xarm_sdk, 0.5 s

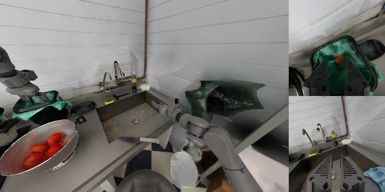R 560 -63 126, 86 44 -25, 38 -89 -25, 35. L 488 730 172, 27 29 -92, 25 -94 -22, 75. Base. Camera 48 25 514, 84 -1 -54, 0 -100 1
right.set_servo_cartesian([559.9, -63.0, 126.0, -134.8, -69.3, -20.1])
right.set_gripper_position(244)
left.set_servo_cartesian([488.2, 730.0, 172.3, -166.5, -19.2, 10.5])
left.set_gripper_position(530)
base.move(0.0, 0.0, 0.0)

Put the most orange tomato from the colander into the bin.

right.set_servo_cartesian([559.9, -62.8, 126.1, -134.5, -69.4, -20.2])
right.set_gripper_position(255)
left.set_servo_cartesian([464.8, 698.2, 276.7, -155.3, -19.0, -9.2])
left.set_gripper_position(537)
